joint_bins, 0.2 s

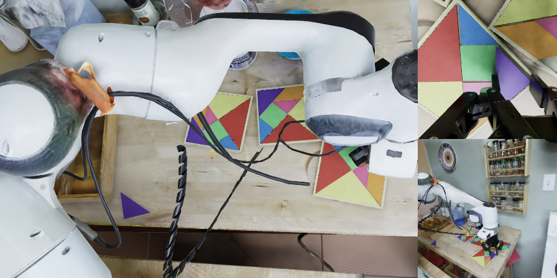R joints 36 61 -76 -132 77 118 55, 374 -327 19, 1 0 -100, 57 -82 0, 41. Camera 144 -205 856, 28 24 -93, 7 -97 -23

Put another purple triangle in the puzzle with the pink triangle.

128 129 128 129 128 128 127 90
